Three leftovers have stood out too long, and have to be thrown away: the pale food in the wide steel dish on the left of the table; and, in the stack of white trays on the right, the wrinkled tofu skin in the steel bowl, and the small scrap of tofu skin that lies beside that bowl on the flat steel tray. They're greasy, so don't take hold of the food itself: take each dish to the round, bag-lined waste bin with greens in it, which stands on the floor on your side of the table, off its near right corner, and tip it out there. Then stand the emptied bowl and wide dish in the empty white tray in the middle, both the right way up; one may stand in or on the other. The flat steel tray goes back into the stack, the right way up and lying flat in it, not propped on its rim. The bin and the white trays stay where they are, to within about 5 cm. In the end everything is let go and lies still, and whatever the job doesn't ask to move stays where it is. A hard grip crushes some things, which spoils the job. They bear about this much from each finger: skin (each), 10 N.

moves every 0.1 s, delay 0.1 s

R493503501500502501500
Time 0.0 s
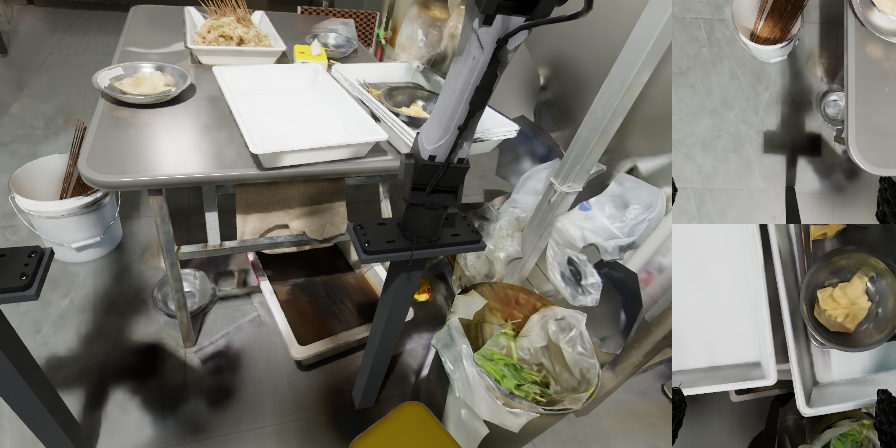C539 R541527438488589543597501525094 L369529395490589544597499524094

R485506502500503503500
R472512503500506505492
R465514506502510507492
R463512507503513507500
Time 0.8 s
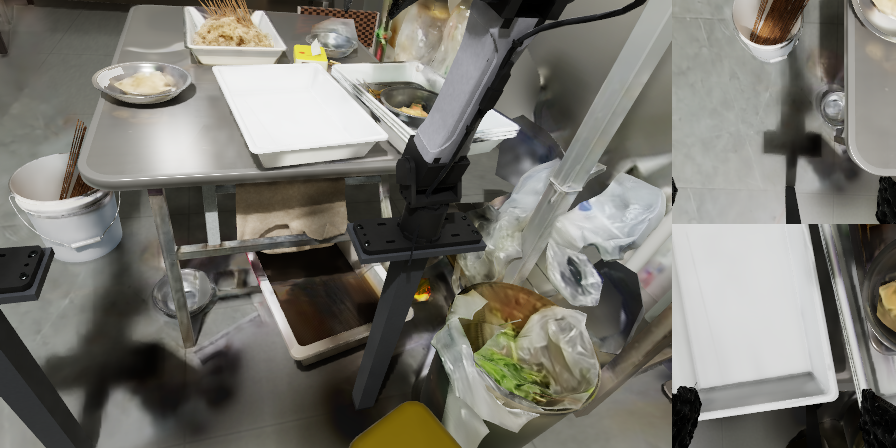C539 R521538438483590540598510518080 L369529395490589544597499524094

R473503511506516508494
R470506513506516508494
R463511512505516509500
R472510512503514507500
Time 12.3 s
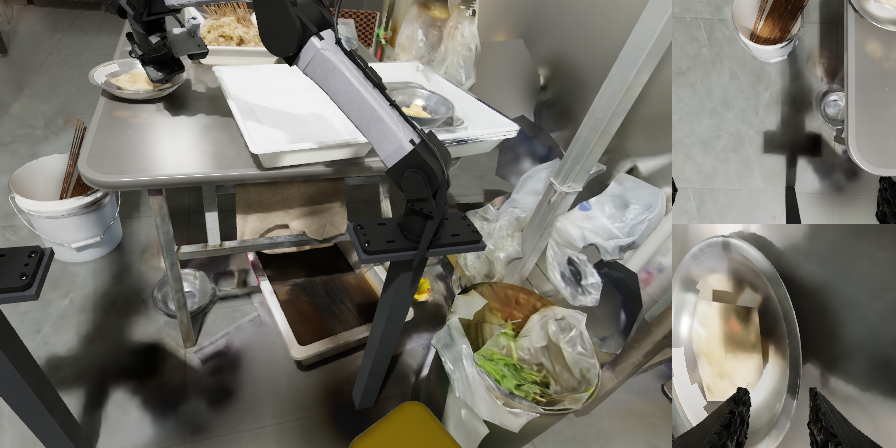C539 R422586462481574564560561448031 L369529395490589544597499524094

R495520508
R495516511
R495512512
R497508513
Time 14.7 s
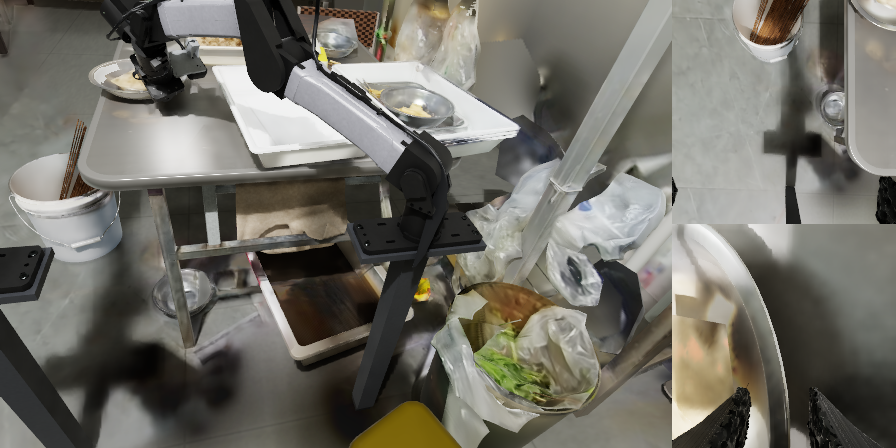C539 R418597469481575563560560447031 L369529395490589544597499524094

R499500498
hold
hold
R500500500501501500468
R500500500501501500468
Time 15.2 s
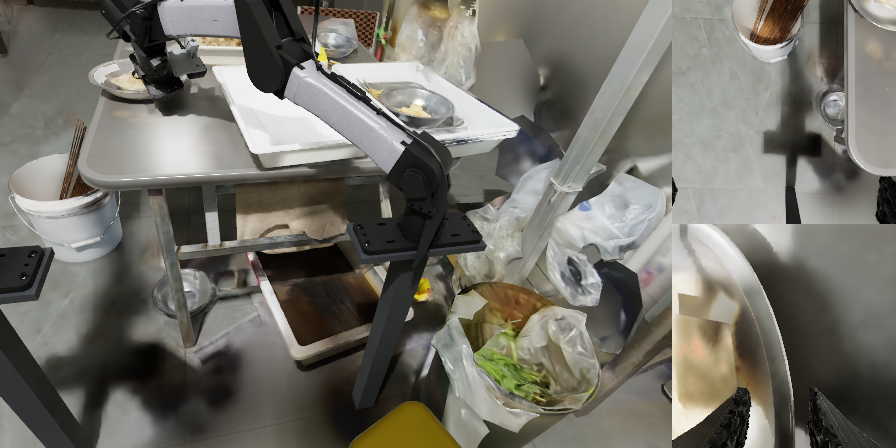C539 R418597469481575563560560447021 L369529395490589544597499524094

R500500501501501500489
R504505499
R504504499
R504504499
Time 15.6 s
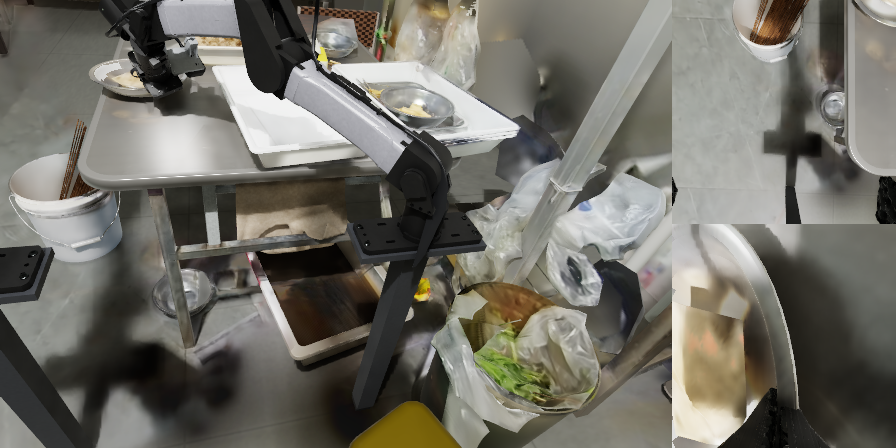C539 R417596469479574564558562448004 L369529395490589544597499524094

R508490495
R511476492500501500497
R518454486
R521432482501500502497
R516422484503500505497
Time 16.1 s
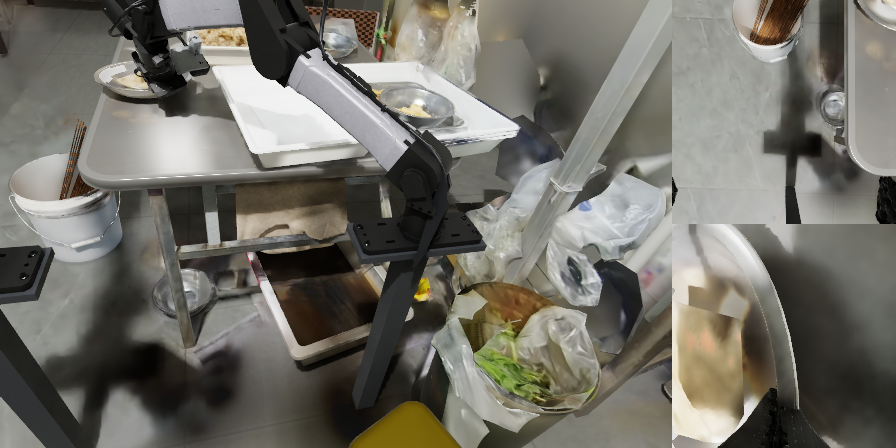C539 R422594467483576563561558446004 L369529395490589544597499524094

R505428490504500508497
R496422494507500512497
R491433497507500512497
R491442497507500511497
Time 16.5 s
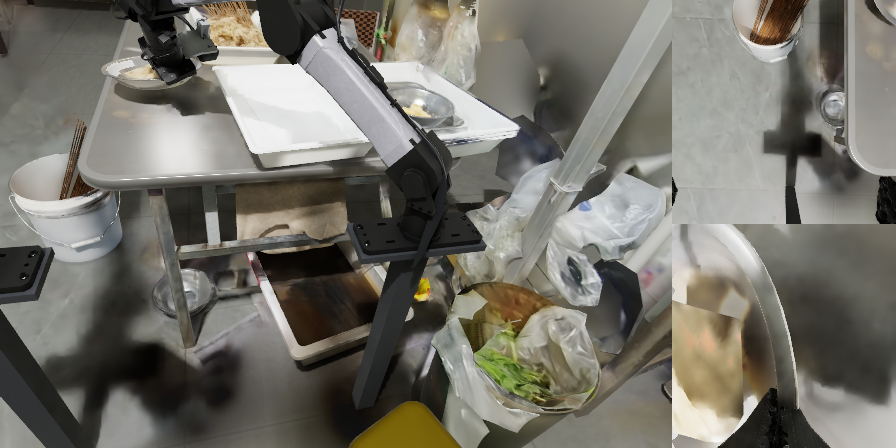C539 R428587463487578561563554445004 L369529395490589544597499524094

R490448500507500511497
R489450502507500512497
R489449502507500512497
R489449503507500512497
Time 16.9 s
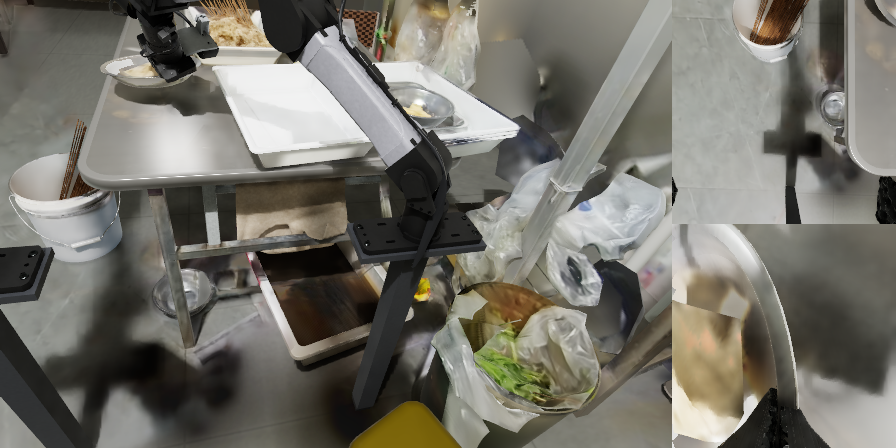C539 R428585462487579560564553445004 L369529395490589544597499524094

R489450503507500512497
R490458503506501511497
R491472503505501508497
R493488504503501505497
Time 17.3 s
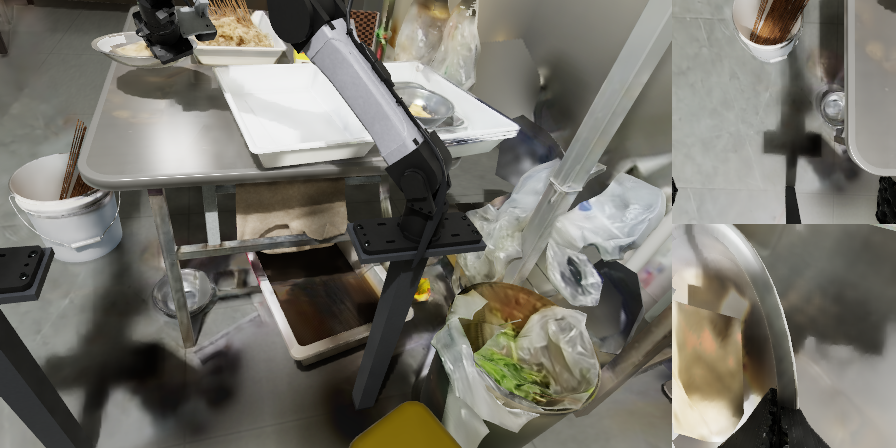C539 R427574462481575564560560447004 L369529395490589544597499524094

R496499504
R498502504
R498502503
R499502503
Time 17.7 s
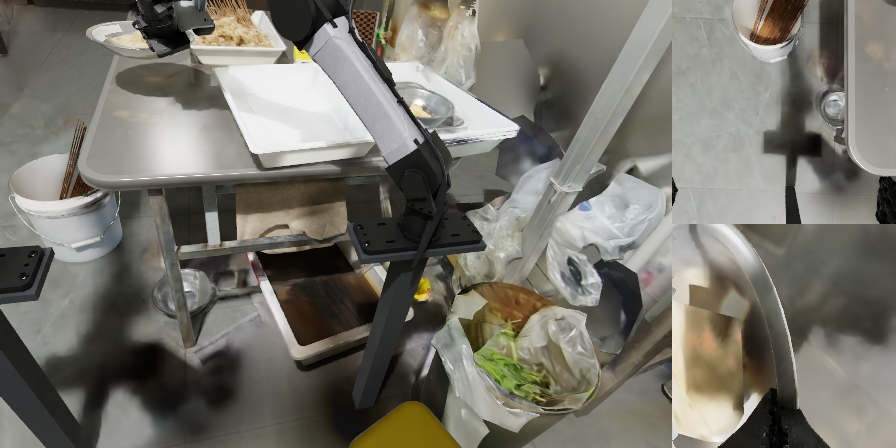C539 R425572462479573565558563448004 L369529395490589544597499524094

R499503503
R500503503
R500505502
R501507501
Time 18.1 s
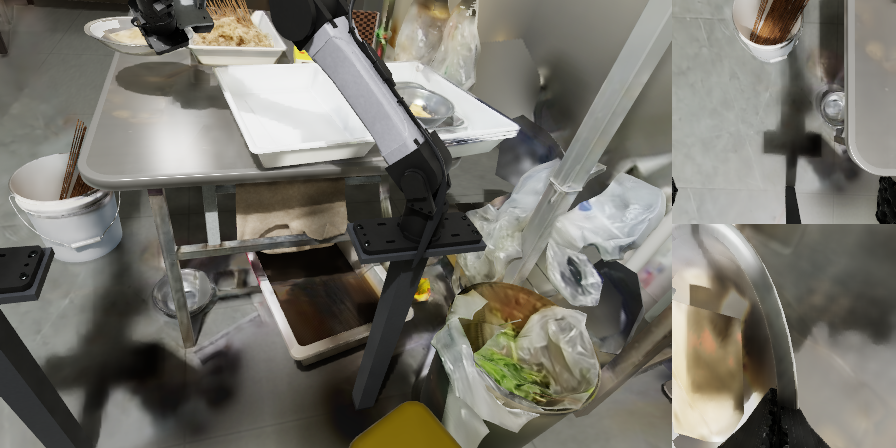C539 R425570462478573565557564448004 L369529395490589544597499524094

R502508501
R501508501
R501508501
R501508501
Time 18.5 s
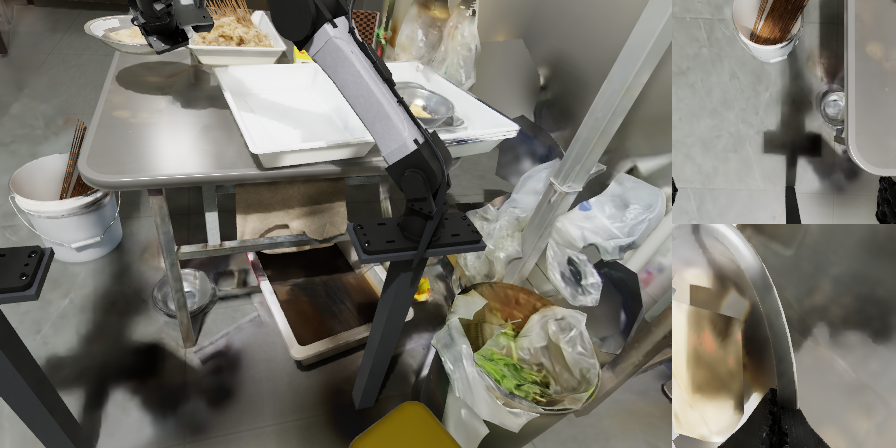C539 R425570462478572566557564449004 L369529395490589544597499524094

R501506500
R501503500
hold
hold
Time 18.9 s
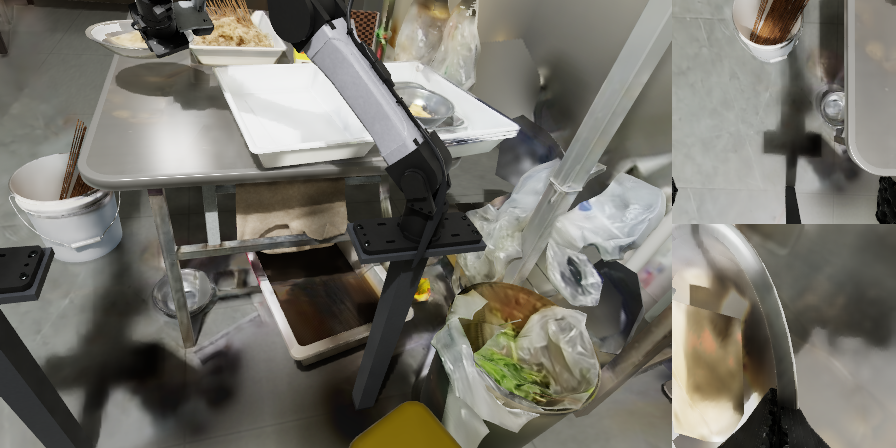C539 R425572462479573565558563448004 L369529395490589544597499524094

R510497501
R519494502
R532490502
R542473504
R544453509503499505497
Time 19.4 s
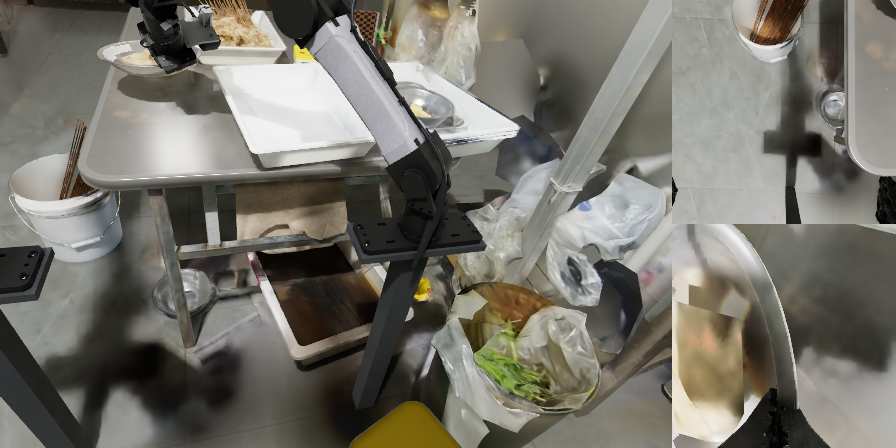C539 R431580461484576563561557446004 L369529395490589544597499524094

R528447510505498509497
R525452506504497508497
R527464501502496506497
R537474497499495503497
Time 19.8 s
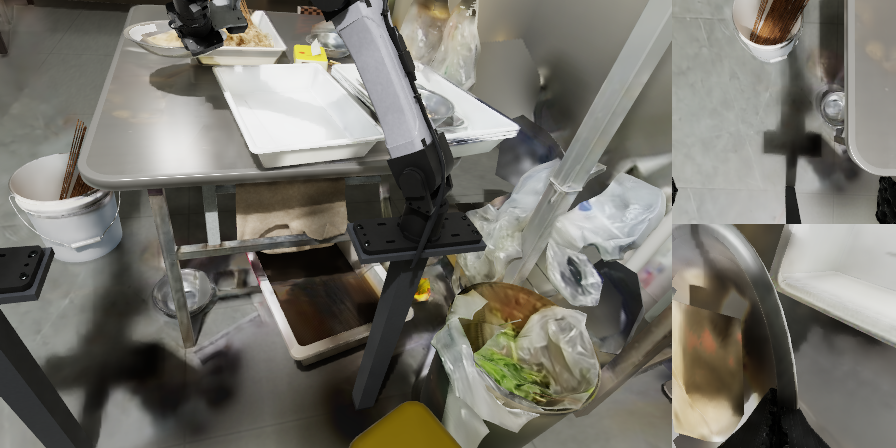C539 R442570465484573567557562446004 L369529395490589544597499524094

R531477498499495503497
R532473499500495504497
R532470498501495505497
R538471495501494504497
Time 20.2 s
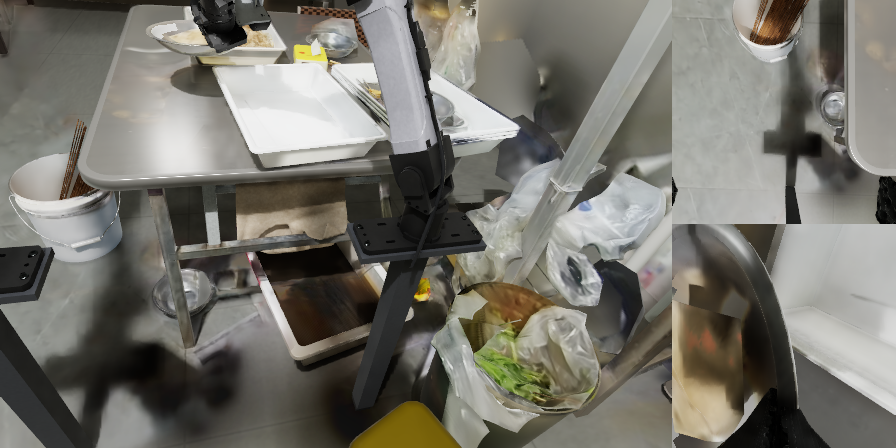C539 R454568466485574565557560444004 L369529395490589544597499524094

R530473496501495504497
R531474496501495505497
R531477494501494505497
R539480491500494504497
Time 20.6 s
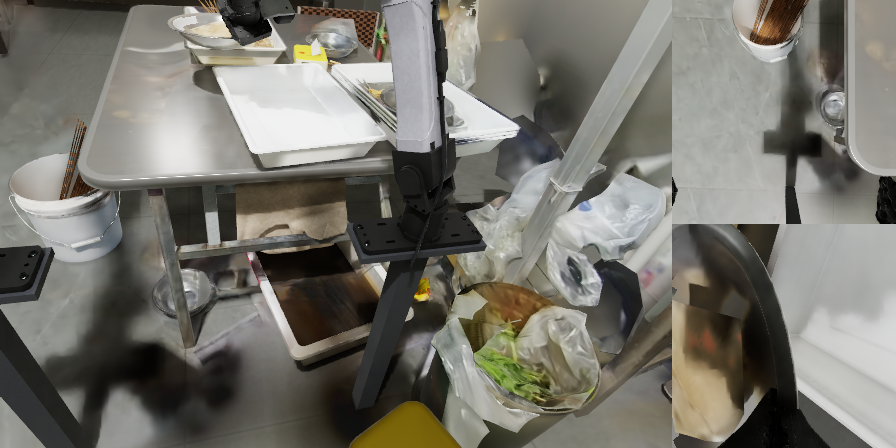C539 R466563466485574566556561444004 L369529395490589544597499524094

R530480493501494504497
R529478493502494504497
R530480491502493504497
R537482489501493504497
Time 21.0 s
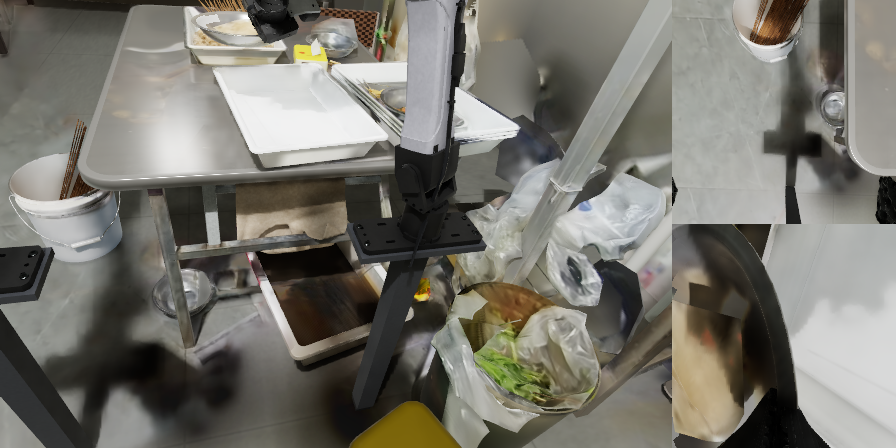C539 R478561466486574566556561444004 L369529395490589544597499524094

R529483491501494504497
R528483491501494504497
R528485488501493504497
R536488484500493504497
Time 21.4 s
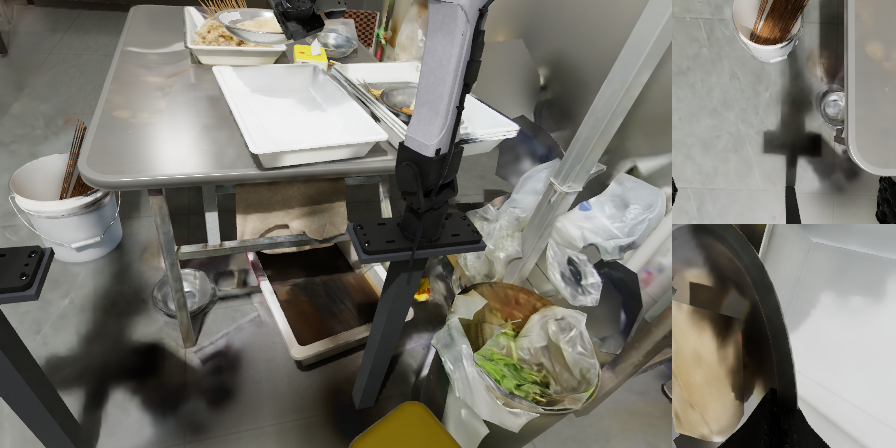C539 R489558465486574566556561444004 L369529395490589544597499524094

R529488487501493504497
R528487486501493504497
R527490484501492504497
R534492482500492504497
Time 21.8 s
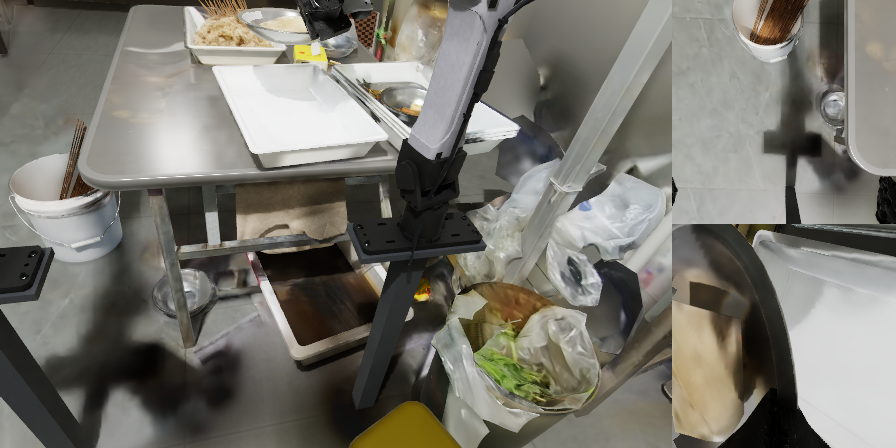C539 R502556463486574566555562443004 L369529395490589544597499524094

R526491484501493503497
R525491483501493503497
R525495479500492503497
R533498476499492503497
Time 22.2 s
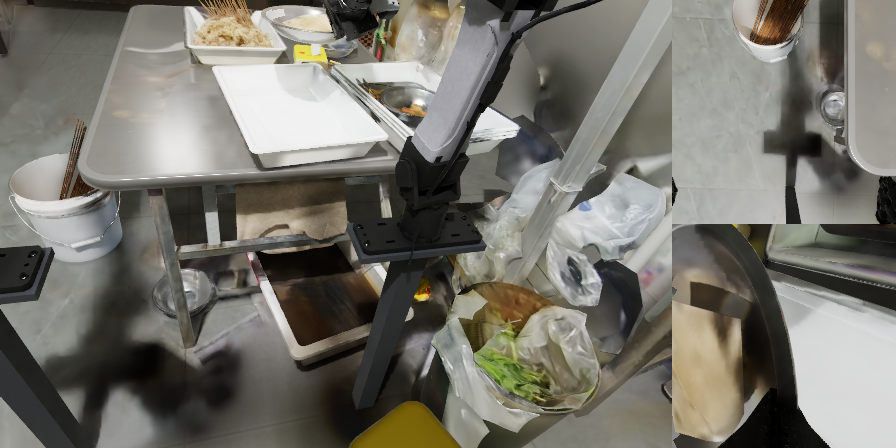C539 R513554461486572568554563444004 L369529395490589544597499524094

R526498479499493503497
R523499477499492503497
R522501474498491503497
R529503470498491503497
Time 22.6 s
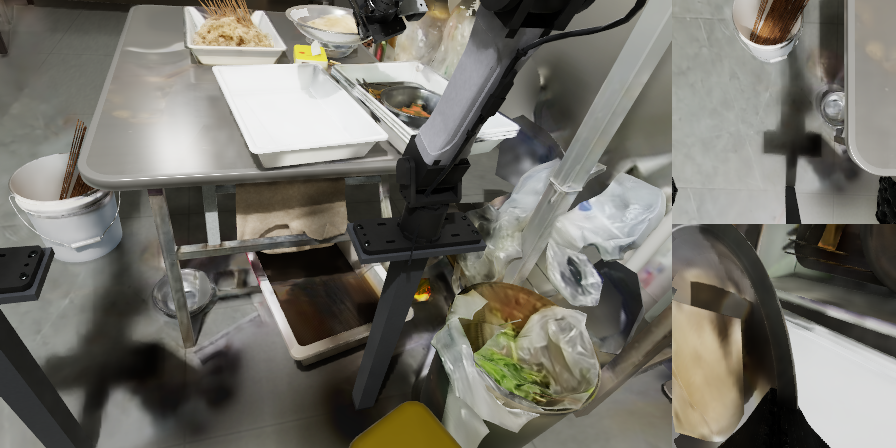C539 R526553459487571569552564443004 L369529395490589544597499524094

R521502474498492503497
R518502472498491503497
R517504471498491503497
R524506468498492504497
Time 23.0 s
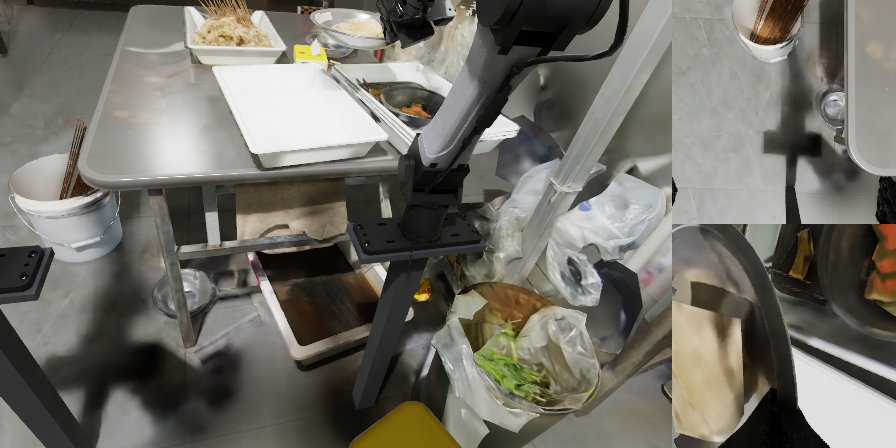C539 R538552454490571569551564442004 L369529395490589544597499524094

R516505472498492504497
R512504472499491504497
R512505470499490504497
R518506466499491505497
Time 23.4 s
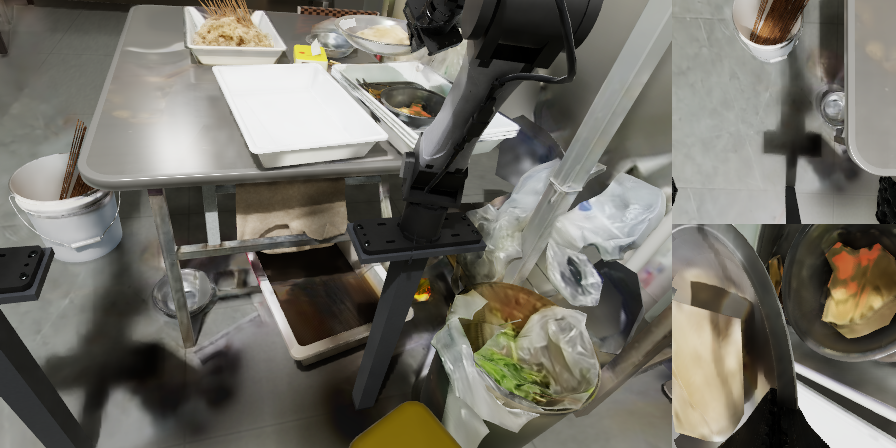C539 R550553449492572569549563440004 L369529395490589544597499524094

R511505471499491505497
R506506471500490505497
R505507470500490506497
R511507466500492506497
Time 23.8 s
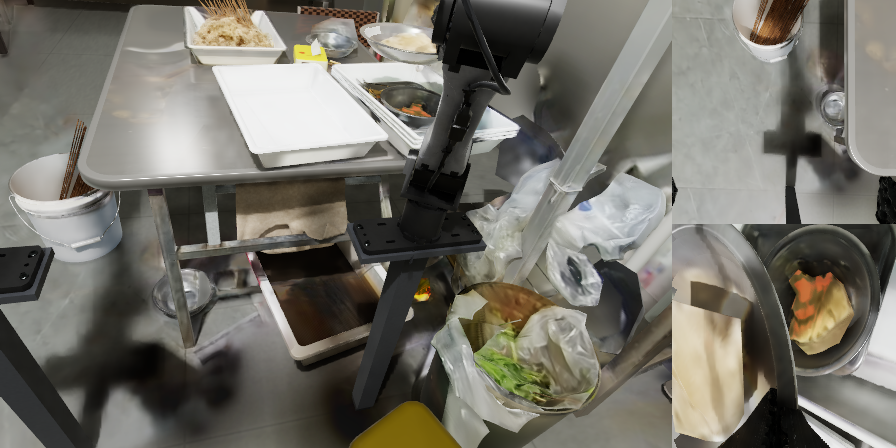C539 R562553443496572569547562437004 L369529395490589544597499524094

R504505472501492506497
R500506473502491506497
R500506472502490507497
R506506468502492507497
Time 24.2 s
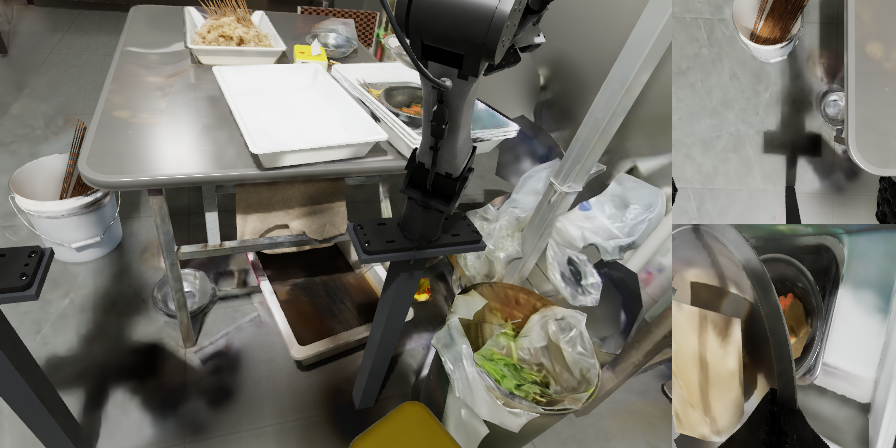C539 R571554436499573568545561435004 L369529395490589544597499524094

R498505475503492507497
R495505477503491508497
R497505476504491508497
R504506472504493509497
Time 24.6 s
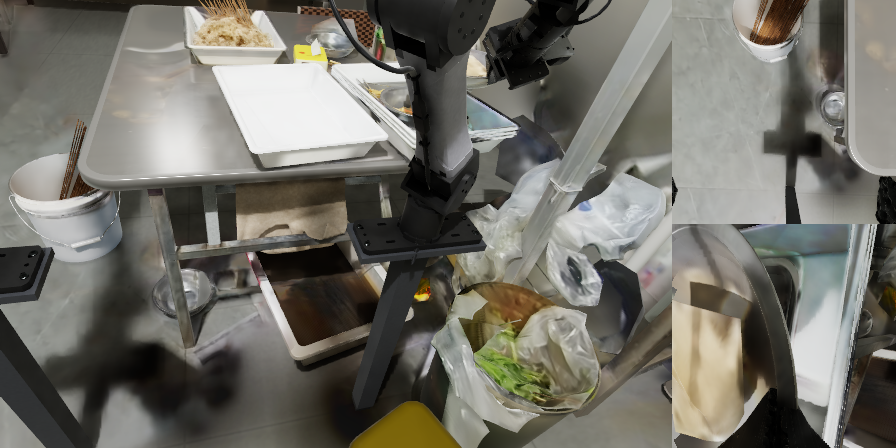C539 R581556428503574567543560432004 L369529395490589544597499524094

R497502480505492508497
R494498482506491507497
R496494482507492506497
R503495477508494506497
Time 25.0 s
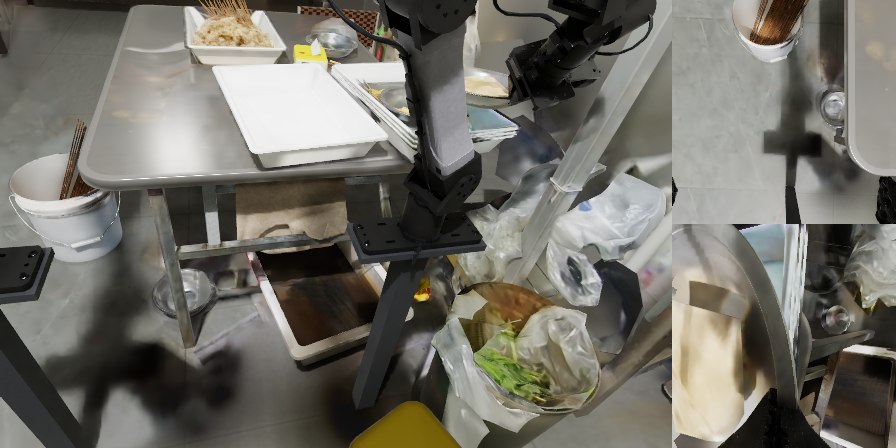C539 R590561418505577563539557428004 L369529395490589544597499524094

R496495485508494506497
R493496486508493506497
R494495484508493505497
R501496478508496505497
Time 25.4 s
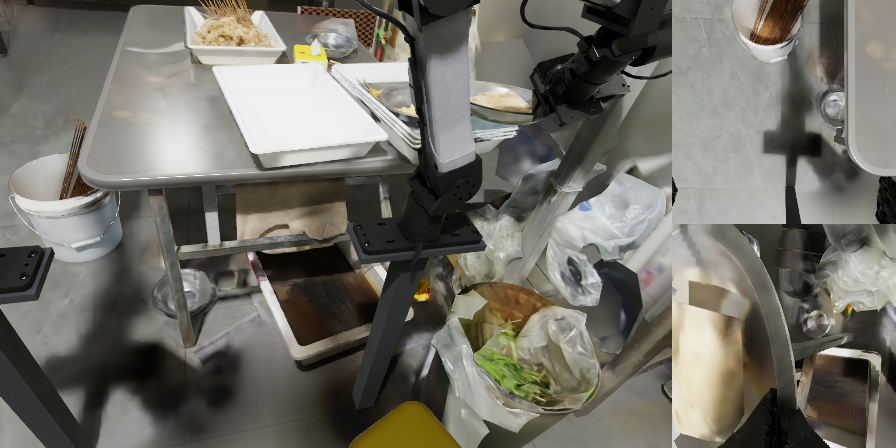C539 R598563409508579561537554425004 L369529395490589544597499524094

R496495486508495505497
R493495488508494505497
R494497486507495504497
R499500478506497504497
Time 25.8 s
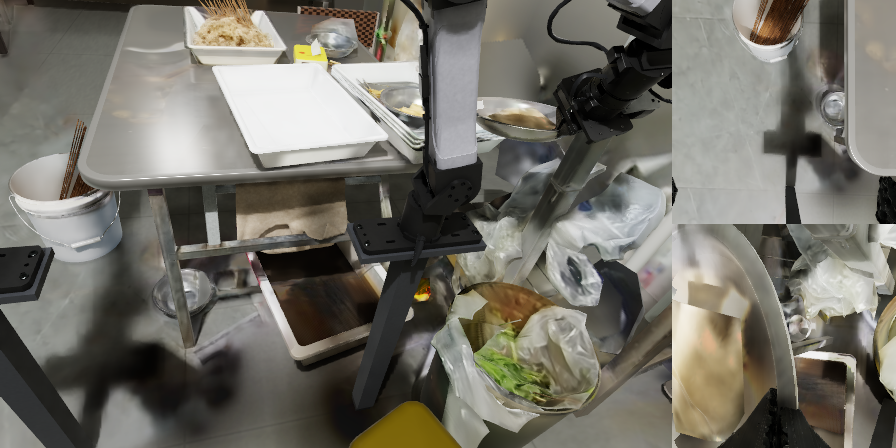C539 R606565398511581558537550422004 L369529395490589544597499524094

R495498486506497504497
R494500486504496504497
R494502484503496504497
R498505477502498504497
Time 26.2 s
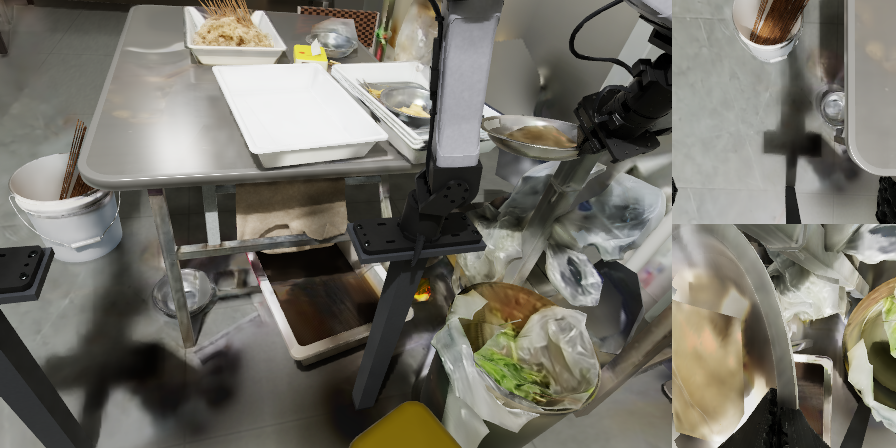C539 R612567388514583554538546420004 L369529395490589544597499524094

R494504484504498504497
R494504485503497503497
R496505484502497501497
R502507478501498500497
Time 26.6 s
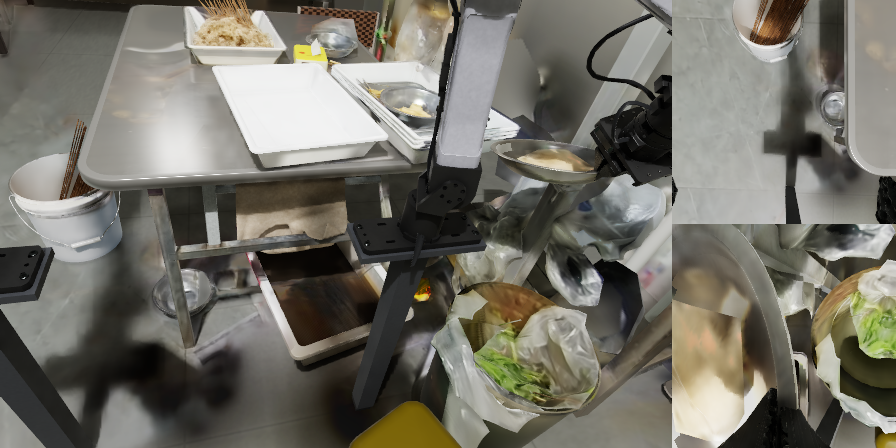C539 R615571378516586548536540416004 L369529395490589544597499524094

R499505485502497500497
R502506484501497499497
R504507482499497498497
R506510477498497497497
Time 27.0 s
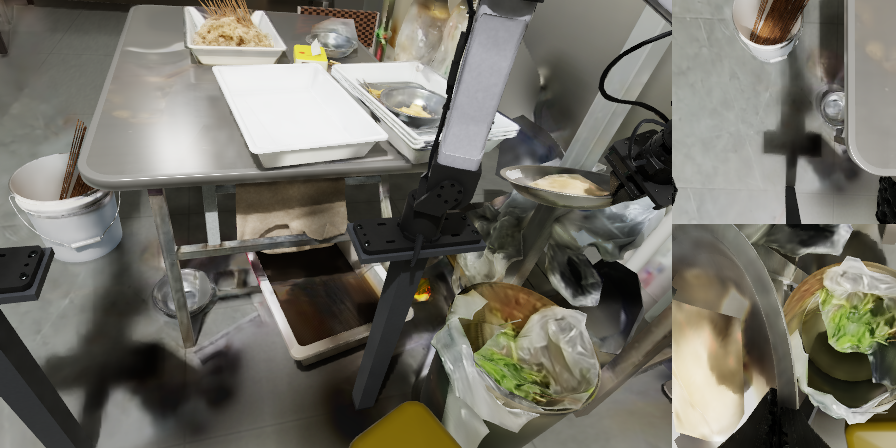C539 R619576368517589541536533413004 L369529395490589544597499524094

R502507484500497498497
R503508483498497497497
R504509481496497496497
R506512476494497495497
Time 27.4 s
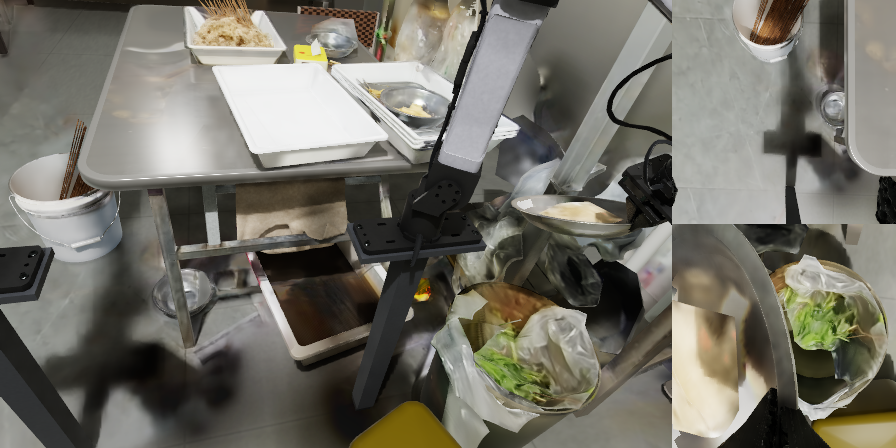C539 R623580358521592532537523410004 L369529395490589544597499524094

R508515472491497494497
R507517471489496494497
R503516480491496495497
R500518483490496495497
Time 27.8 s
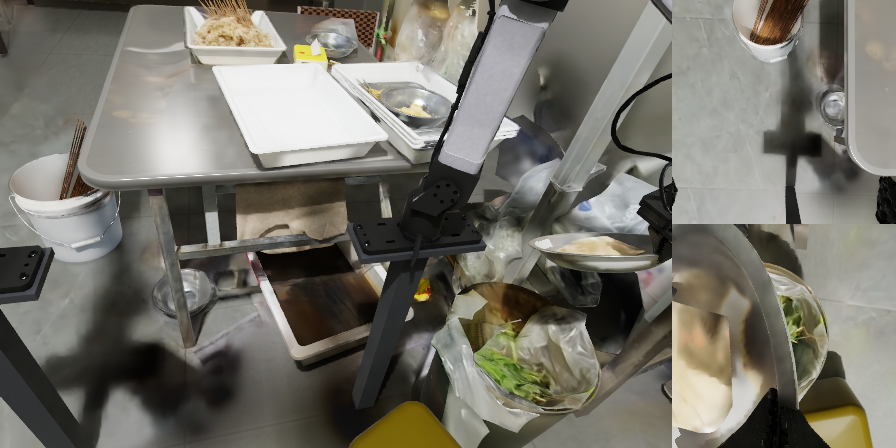C539 R628583346529594516537504407004 L369529395490589544597499524094

R498521483488496495497
R497519486484496493497
R497515488482496491497
R496507497480495489497
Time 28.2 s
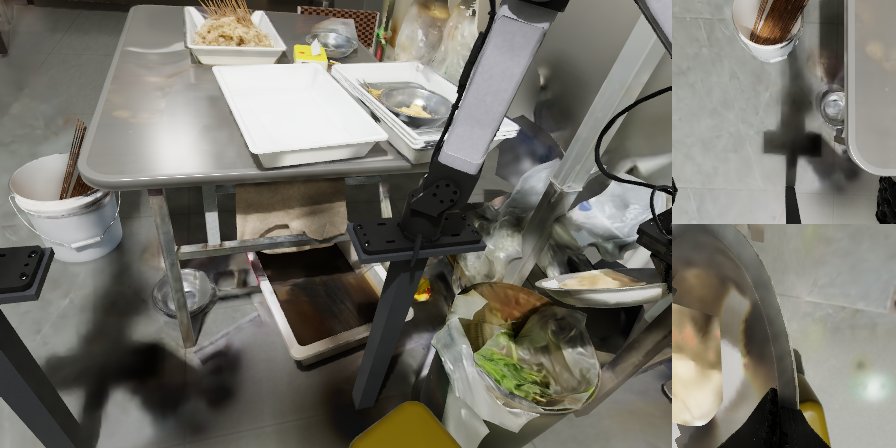C539 R629590338533594500538486408004 L369529395490589544597499524094

R498497503478494487497
R500491512477493485497
R499490515477494485497
R498492511484496489497
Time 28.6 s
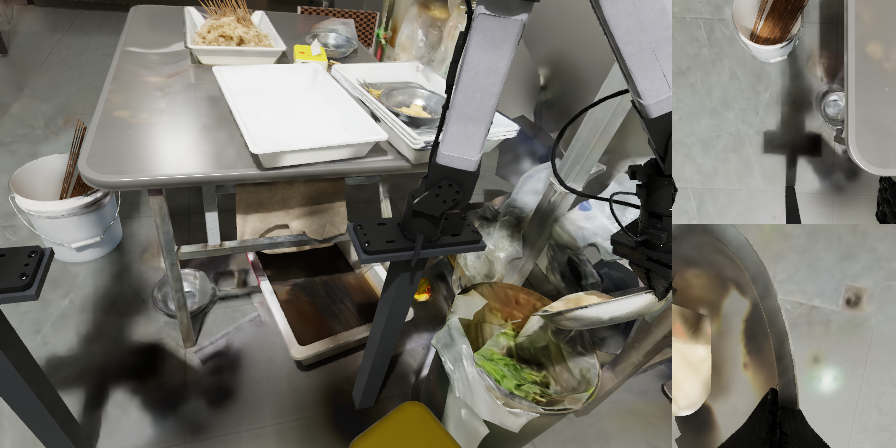C539 R628592339542588480539462416004 L369529395490589544597499524094

R498492508487497490497
R498492506489499491497
R496494510490498491497
R495495512491498492497
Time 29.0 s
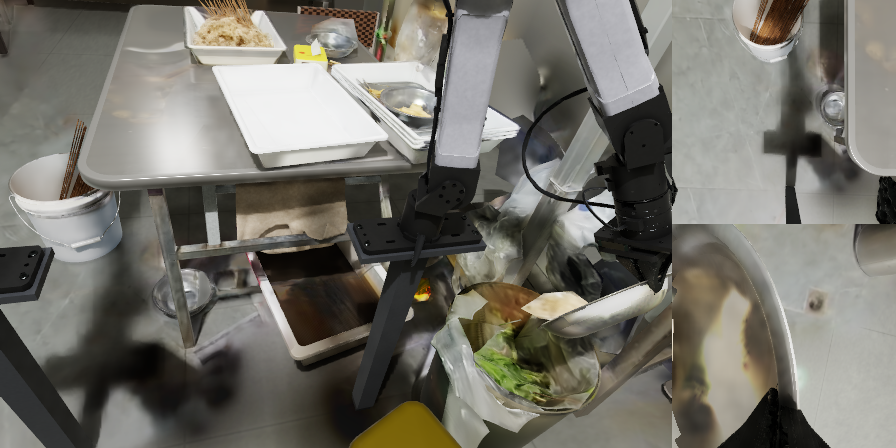C539 R627592341549581467538446425004 L369529395490589544597499524094

R496495509494499493497
R495495508494499493497
R495495509494499493497
R494497509495499494497
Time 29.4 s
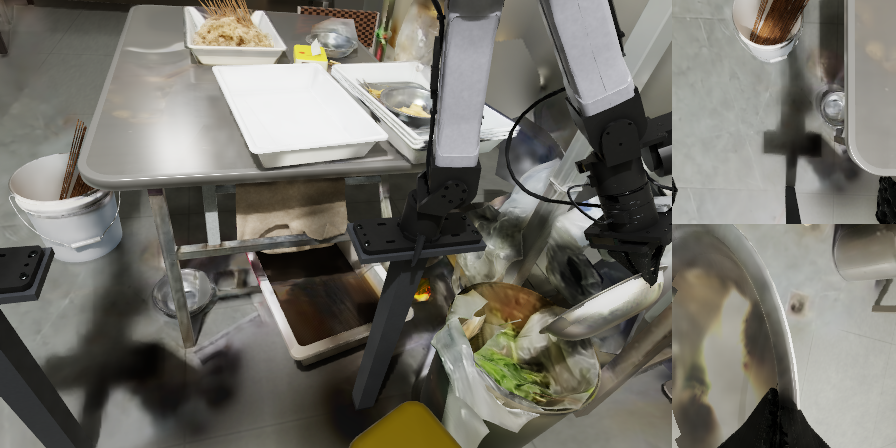C539 R626591343554575461536438430004 L369529395490589544597499524094

R495497506498499496497
R496497503500500497497
R496498503501500497497
R496498504501499497497
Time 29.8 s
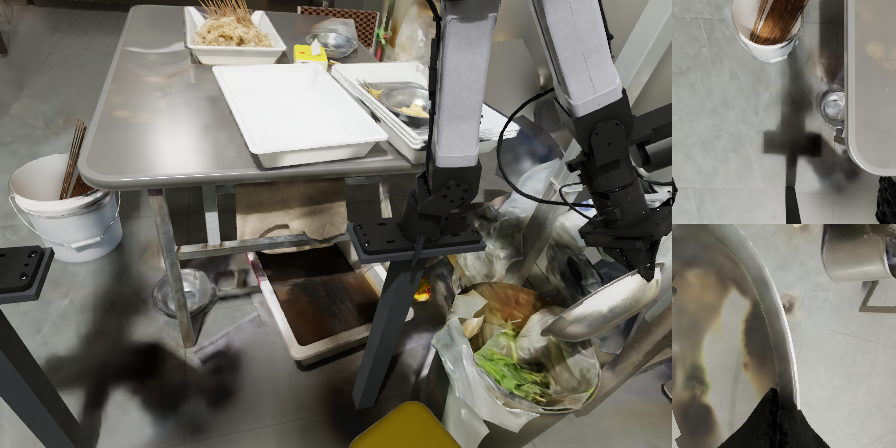C539 R626590344555572458535434433004 L369529395490589544597499524094

R496499505502499497497
R497499505
R499501504
R500502504
